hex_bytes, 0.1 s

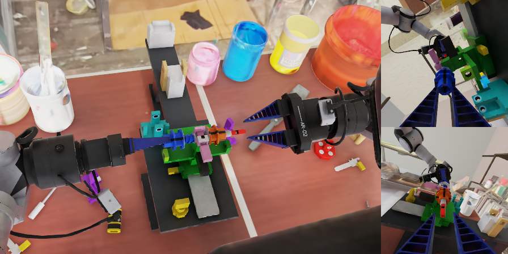R 204 614 403, -97 1 -24, -23 -34 91, 32. L 34 615 361, 97 2 25, -13 89 43, 23. Camera 856, 11 83 54, 99 -14 0

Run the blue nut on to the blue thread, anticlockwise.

800800800800800800AEC7FE802825800800800FFF
